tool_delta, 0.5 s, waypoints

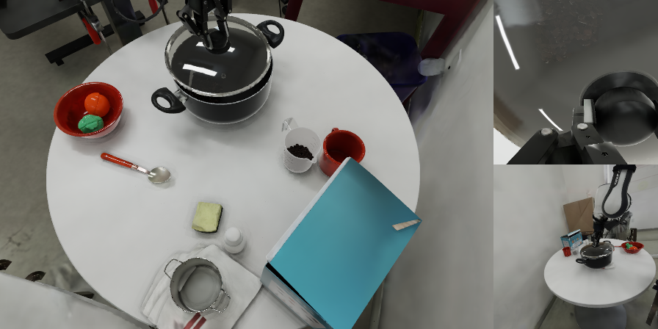R -69 498 573, 19 97 -17, 68 -1 73, 45. Camera 674, 0 89 46, 100 0 0

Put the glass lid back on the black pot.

R482496497501495498461
